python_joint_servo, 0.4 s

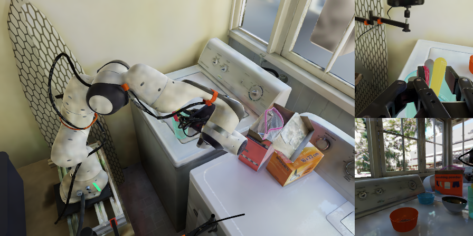R joints -24 24 -9 -103 52 62 32, 471 -45 168, -22 96 -19, 97 23 7, 35. Camera 90 -729 899, 33 63 -70, 89 -46 0
arm.servo_j([-0.427, 0.422, -0.163, -1.792, 0.909, 1.087, 0.558])
arm.gripper.move(0.035)

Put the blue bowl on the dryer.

arm.servo_j([-0.416, 0.399, -0.160, -1.616, 0.888, 1.132, 0.688])
